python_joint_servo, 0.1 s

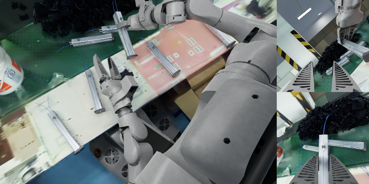R joints -95 -56 22 -134 120 -26 -58, 373 -309 159, 72 8 -69, -32 -84 -44, 33. L joints 95 23 48 -132 47 24 11, 288 -102 203, 90 -44 -2, -33 -64 -70, 63. Base. Camera -76 102 834, 23 -28 -93, -76 -65 0
right.servo_j([-1.667, -0.983, 0.378, -2.340, 2.101, -0.461, -1.004])
right.gripper.move(0.033)
left.servo_j([1.651, 0.409, 0.832, -2.303, 0.822, 0.420, 0.200])
left.gripper.move(0.063)
base.move(0.000, 0.000, 0.000)

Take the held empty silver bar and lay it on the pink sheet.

right.servo_j([-1.796, -1.083, 0.479, -2.352, 2.150, -0.456, -0.995])
right.gripper.move(0.000)
left.servo_j([1.731, 0.448, 0.788, -2.358, 0.770, 0.414, 0.229])
left.gripper.move(0.064)
